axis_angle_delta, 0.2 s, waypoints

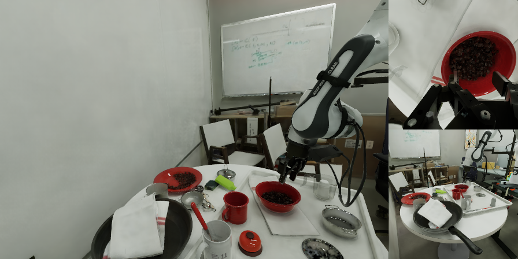R 525 -211 121, 22 0 -98, 48 87 11, 55. Camera 456 480 497, 56 -79 -24, -83 -56 -7

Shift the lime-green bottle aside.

position: 5.7 -0.5 -1.6; rotation: -0.51 -0.47 0.72 9.1; gripper: 5.5
